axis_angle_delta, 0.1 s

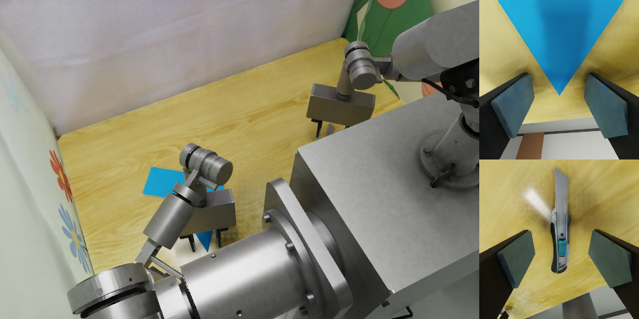R 381 -204 66, -2 2 -100, -64 -77 0, 61. L 259 218 17, -25 6 -97, -24 -97 0, 53. Camera -123 306 992, 49 -23 -84, -43 -90 0

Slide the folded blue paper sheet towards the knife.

right position: 0.0 0.0 -0.1; rotation: 0.04 0.59 0.81 0.4; gripper: 5.9
left position: 0.0 0.0 -0.2; rotation: -0.54 0.77 -0.32 0.4; gripper: 5.4
